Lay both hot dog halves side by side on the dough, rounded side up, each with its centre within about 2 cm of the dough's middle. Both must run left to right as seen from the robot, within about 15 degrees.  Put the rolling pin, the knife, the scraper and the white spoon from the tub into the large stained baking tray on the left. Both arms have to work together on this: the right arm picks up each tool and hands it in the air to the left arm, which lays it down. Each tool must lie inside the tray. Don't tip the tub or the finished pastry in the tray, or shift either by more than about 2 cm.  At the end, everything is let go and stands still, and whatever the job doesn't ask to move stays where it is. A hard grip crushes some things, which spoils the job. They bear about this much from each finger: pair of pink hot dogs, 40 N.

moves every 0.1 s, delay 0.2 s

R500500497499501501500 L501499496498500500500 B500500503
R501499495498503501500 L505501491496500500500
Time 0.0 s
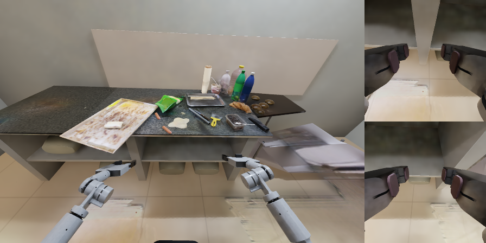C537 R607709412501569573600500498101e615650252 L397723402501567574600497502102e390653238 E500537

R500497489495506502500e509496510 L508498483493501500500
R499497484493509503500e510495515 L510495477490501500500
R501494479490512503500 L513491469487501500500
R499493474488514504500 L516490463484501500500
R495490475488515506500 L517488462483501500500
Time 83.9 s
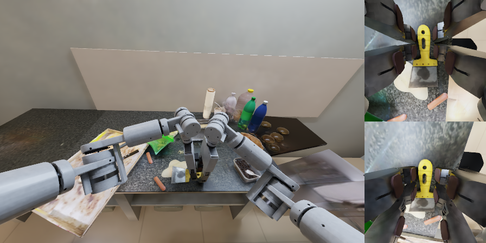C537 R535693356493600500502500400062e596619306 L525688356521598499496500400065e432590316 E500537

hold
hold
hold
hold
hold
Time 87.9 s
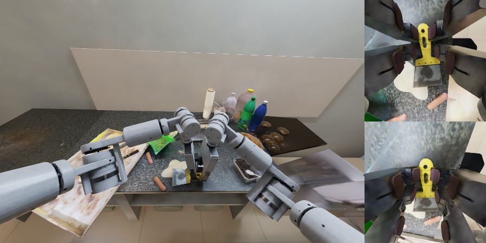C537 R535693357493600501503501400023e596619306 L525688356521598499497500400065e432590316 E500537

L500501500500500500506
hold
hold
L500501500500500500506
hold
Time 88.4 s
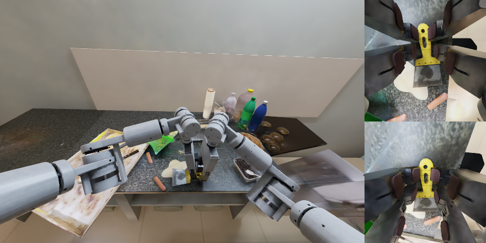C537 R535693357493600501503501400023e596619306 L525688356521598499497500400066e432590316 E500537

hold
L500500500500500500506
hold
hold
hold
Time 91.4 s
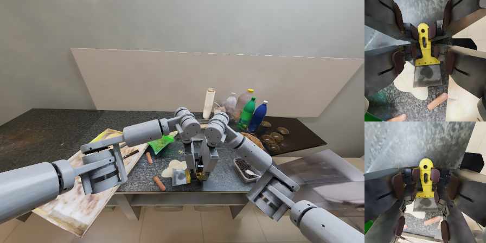C537 R535693357493600501503501400023e596619306 L524688356521598499497500400061e432590316 E500537

hold
hold
hold
hold
hold
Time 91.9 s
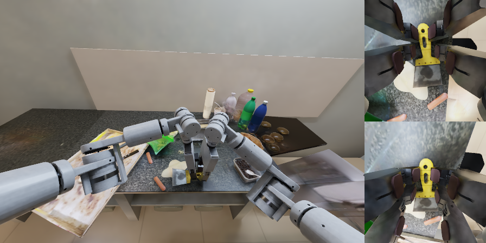C537 R535693357493600501503501400023e596619306 L524688356521598499497500400060e432590316 E500537

hold
hold
L500501500500500500505
hold
hold
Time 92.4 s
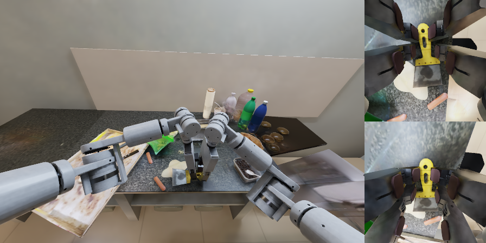C537 R535693357493600501503501400023e596619306 L524688356521598499497500400065e432590316 E500537

L500501500500500500506
hold
hold
L500500500500500500506
hold
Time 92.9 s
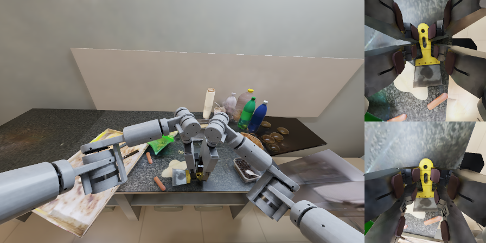C537 R535693357493600501503501400023e596619306 L524688356521598499497500400066e432590316 E500537

hold
hold
hold
hold
hold
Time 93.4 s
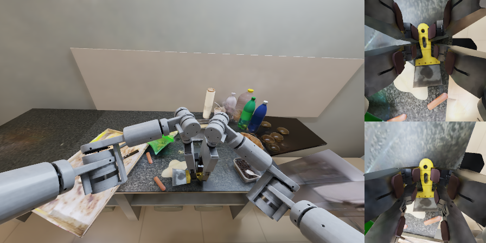C537 R535693357493600501503501400023e596619306 L524688356521598499497500400064e432590316 E500537

hold
L500501500500500500505
hold
hold
L500501499500500500506
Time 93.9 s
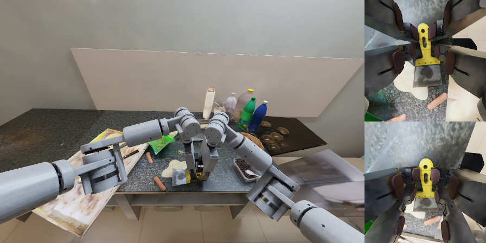C537 R535693357493600501503501400023e596619306 L524688356521598499497500400060e432590316 E500537

L500501500
hold
L500500500500500500505
hold
hold
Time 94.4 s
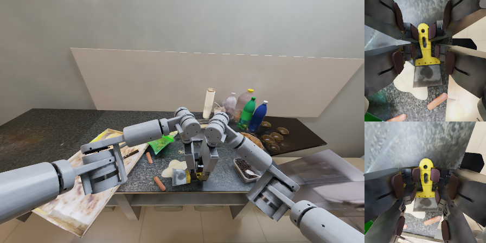C537 R535693357493600501503501400023e596619306 L525688356521598499497500400060e432590316 E500537

hold
hold
L500501500500500500505
hold
hold
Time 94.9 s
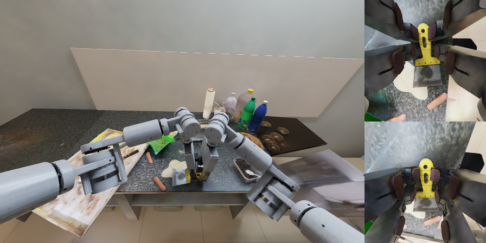C537 R535693357493600501503501400023e596619306 L525688356521598499497500400065e432590316 E500537

L500500500500500500506
hold
hold
L501501500500500500505
hold
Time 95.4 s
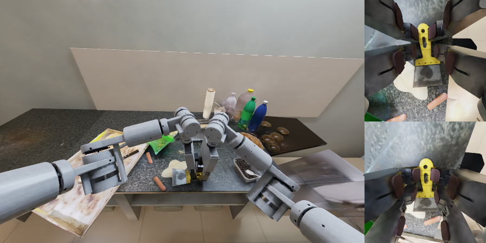C537 R535693357493600501503501400023e596619306 L525688356521598499497500400066e432590316 E500537

hold
L500500500500500500506
hold
hold
hold
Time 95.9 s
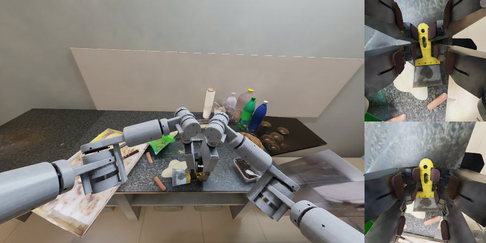C537 R535693357493600501503501400023e596619306 L525688356521598499497500400063e432590316 E500537

hold
hold
hold
hold
L500501500500500500505
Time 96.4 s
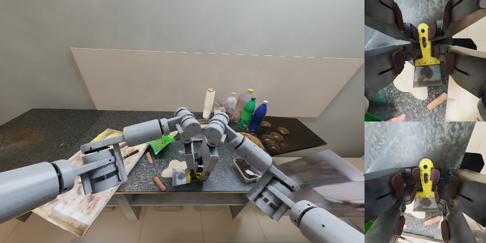C537 R535693357493600501503501400023e596619306 L525688356521598499497500400060e432590316 E500537

hold
hold
L500501500500500500507
hold
hold
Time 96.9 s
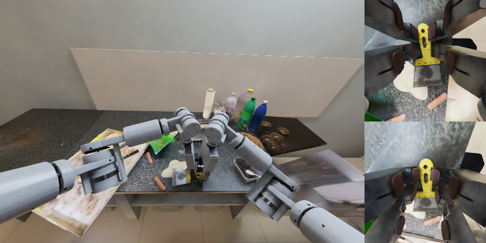C537 R535693357493600501503501400023e596619306 L525688356521598499497500400062e432590316 E500537

L500500500500500500505
hold
hold
hold
hold
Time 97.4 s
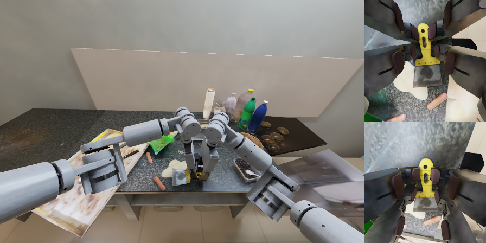C537 R535693357493600501503501400023e596619306 L525688356521598499497500400066e432590316 E500537

hold
hold
hold
hold
hold
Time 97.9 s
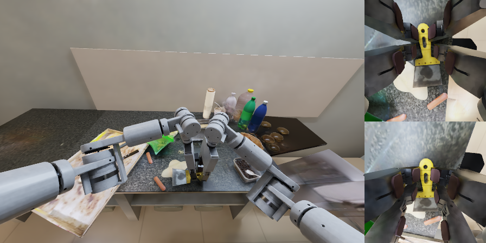C537 R535693357493600501503501400024e596619306 L525688356521598499497500400066e432590316 E500537

hold
L500501500500500500505
hold
hold
L500501500500500500506
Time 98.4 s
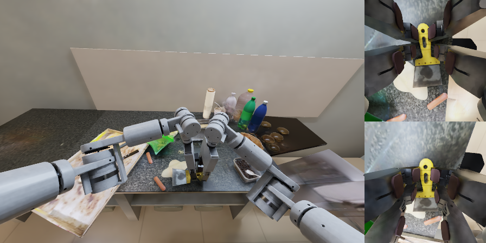C537 R535693357493600501503501400024e596619306 L525688356521598499497500400060e432590316 E500537

hold
R500500500500500500531
R501499499500500500531 L499501500500500500505
R500500500500500500517 L499500500
R500500500 L500500500
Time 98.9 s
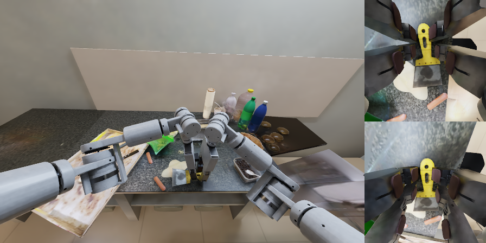C537 R534692357493600501503501400056e596619306 L525688356521598499497500400060e432590316 E500537

R500497501
hold
L500501500500500500506
hold
hold
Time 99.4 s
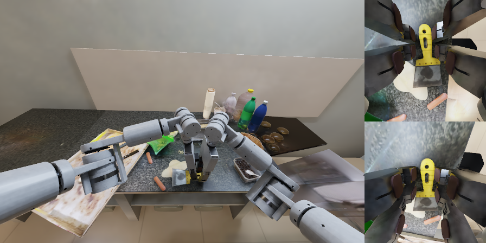C537 R535692357493600500503501400056e596619306 L525688356521598499497500400064e432590316 E500537

L500500500500500500506
hold
hold
L500501500500500500505
hold
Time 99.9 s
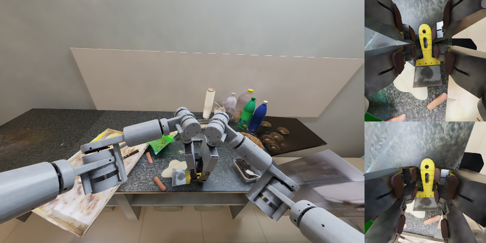C537 R535692357493600500503501400056e596619306 L525688356521598499497500400066e432590316 E500537

hold
L500501500500500500505
hold
hold
hold
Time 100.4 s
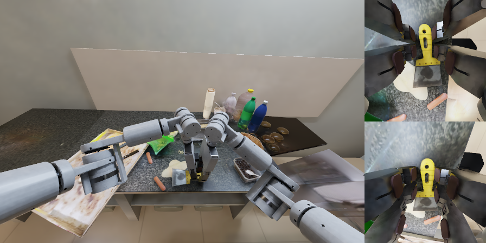C537 R535692357493600500503501400056e596619306 L525688356521598499497500400064e432590316 E500537

hold
hold
hold
hold
L500500500500500500505
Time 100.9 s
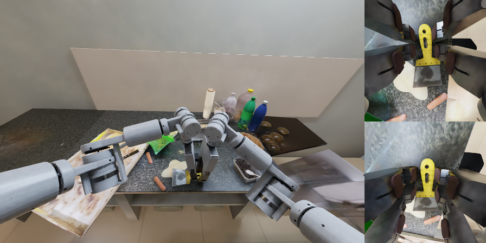C537 R535692357493600500503501400056e596619306 L525688356521598499497500400060e432590316 E500537

hold
hold
L500501500500500500506
hold
hold
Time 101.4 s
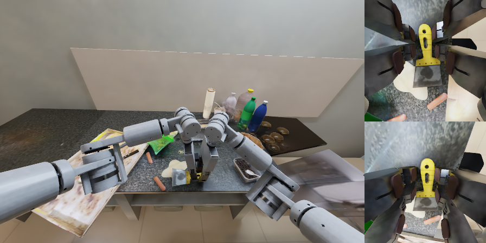C537 R535692357493600500503501400056e596619306 L525688356521598499497500400062e432590316 E500537

L500500500500500500506
hold
hold
hold
hold
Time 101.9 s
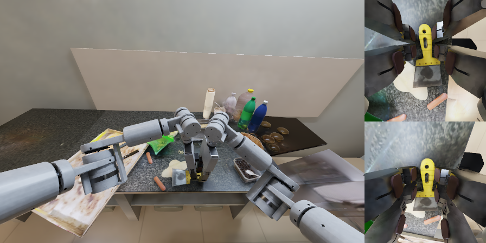C537 R535692357493600500503501400056e596619306 L525688356521598499497500400066e432590316 E500537

hold
hold
hold
L500501500500500500505
hold
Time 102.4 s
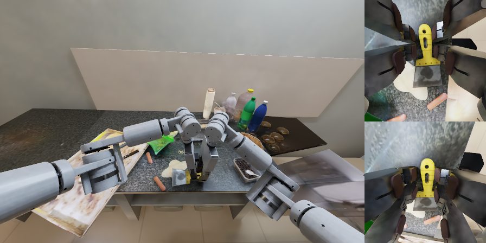C537 R535692357493600500503501400056e596619306 L525688356521598499497500400066e432590316 E500537

hold
L500501500500500500506
hold
hold
L500500500500500500506
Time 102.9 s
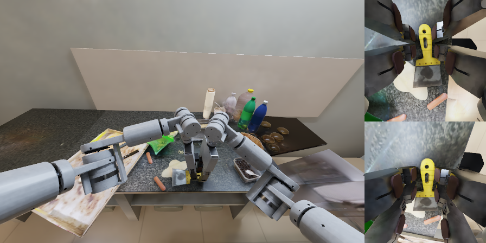C537 R535692357493600500503501400056e596619306 L525688356521598499497500400060e432590316 E500537

hold
hold
hold
hold
hold
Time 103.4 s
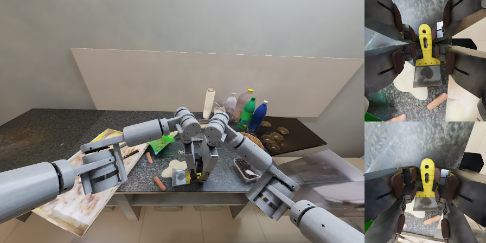C537 R535692357493600500503501400056e596619306 L525688356521598499497500400060e432590316 E500537

hold
hold
hold
R501501498 L500501500500500500514
R502501496 L500501500500500500512
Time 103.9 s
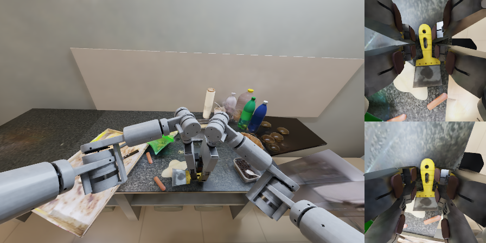C537 R535692357493600500503501400056e596619306 L525688356521598499497500400065e432590316 E500537

R502502497
R501503499
R501502500
R500502500 L500501500500500500505
R500502500
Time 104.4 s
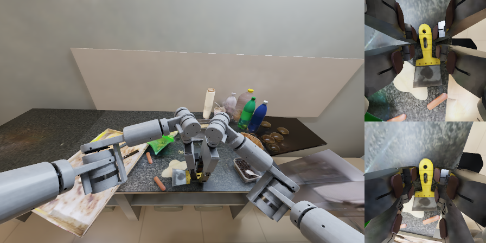C537 R535692356492600500503501400056e596620306 L525688356521598499497500400078e432590316 E500537

R500502500
L500500500500500500505
hold
hold
hold
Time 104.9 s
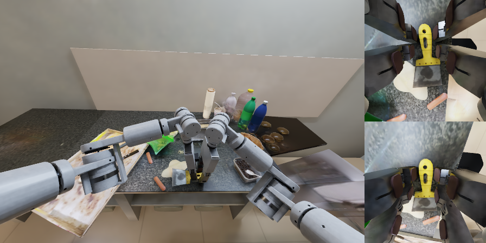C537 R535693356492600500503500400056e597620306 L525688356521598499497500400077e432590316 E500537

hold
L500501500500500500506
hold
hold
hold
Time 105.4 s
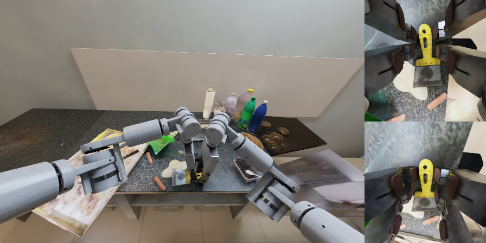C537 R535693356492600500503500400056e597620306 L525688356521598499497500400076e432590316 E500537

hold
L500500500500500500505
hold
hold
L500501500500500500505
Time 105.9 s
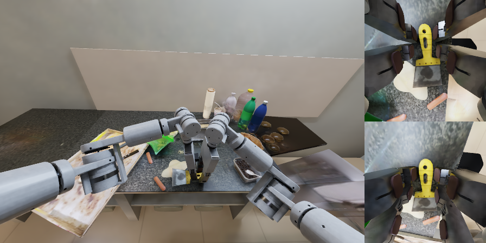C537 R535693356492600500503500400056e597620306 L525688356521598499497500400073e432590316 E500537

hold
hold
hold
hold
hold
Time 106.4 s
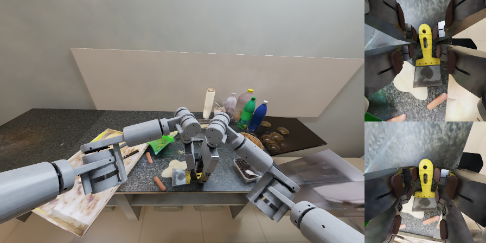C537 R535693356492600500503500400056e597620306 L525688356521598499497500400072e432590316 E500537

hold
hold
L500500500500500500505
hold
hold
